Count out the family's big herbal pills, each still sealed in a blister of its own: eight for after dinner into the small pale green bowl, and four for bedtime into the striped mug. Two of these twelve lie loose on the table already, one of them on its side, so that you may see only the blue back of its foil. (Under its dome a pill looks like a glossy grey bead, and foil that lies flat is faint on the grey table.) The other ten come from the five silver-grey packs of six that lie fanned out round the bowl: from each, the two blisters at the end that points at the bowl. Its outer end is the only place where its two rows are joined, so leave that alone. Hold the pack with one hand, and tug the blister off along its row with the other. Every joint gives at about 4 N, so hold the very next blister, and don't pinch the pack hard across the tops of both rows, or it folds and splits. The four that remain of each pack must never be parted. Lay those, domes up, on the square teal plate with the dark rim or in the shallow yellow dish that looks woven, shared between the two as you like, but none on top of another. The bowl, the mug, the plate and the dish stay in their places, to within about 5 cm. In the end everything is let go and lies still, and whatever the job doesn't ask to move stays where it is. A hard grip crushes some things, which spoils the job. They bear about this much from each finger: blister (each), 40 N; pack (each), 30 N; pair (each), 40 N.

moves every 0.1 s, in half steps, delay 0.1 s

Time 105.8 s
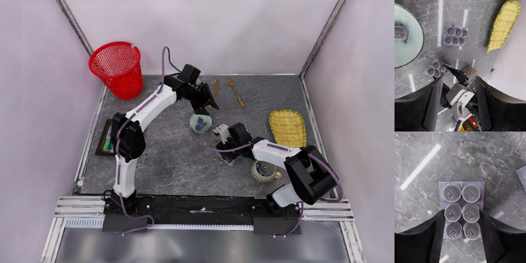C560 R524735353458583538568501573050 L509695387559578521577437515047

R502420522492512521500 L500494500
R500388544484526544500 L500494500
R501388566475540567500 L500494500
R497404569466548582500 L500494500
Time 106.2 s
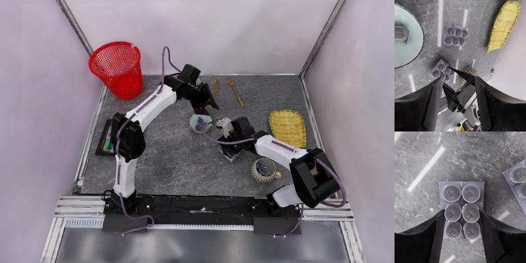C560 R526726358455580538573509568050 L509695387559578521577438515047

R488432561459546591500 L500494500
R480448560455544595500 L500494500
R477448573461540592500 L516512500
R476436583472536585500 L534528499
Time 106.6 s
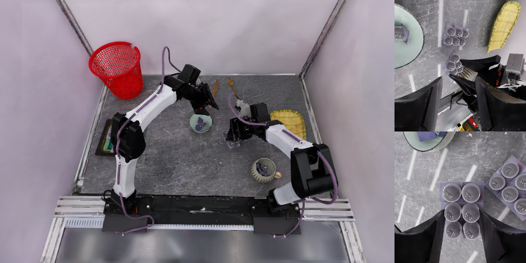C560 R529719368439569539579547539050 L509695387559578521577438515047

R476430579485526568500 L544540498
R479432570495516551500 L546554497
R483442548501506534500 L528556503494496503500
R487454529504502524500 L513554507490494505500
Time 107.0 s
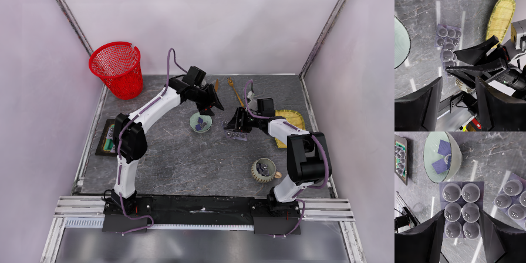C560 R527715378429555543567571520050 L515695386561575523576435510047

R491466515504500518500 L501544508490494505500
R495472511503498514500 L499534506492494505500
R497476508505498512500 L499532506492496503500
R497478508505498510500 L499530506492496503500
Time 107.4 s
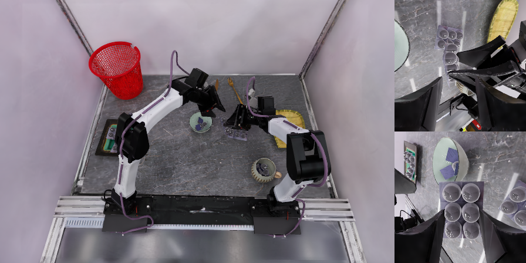C560 R526713380427552544564574519050 L516698386561576523576436511047

R499480510505498508500 L498530504492496503500
R497486506505498506500 L498522502494498503500
R498490504 L498510500
hold
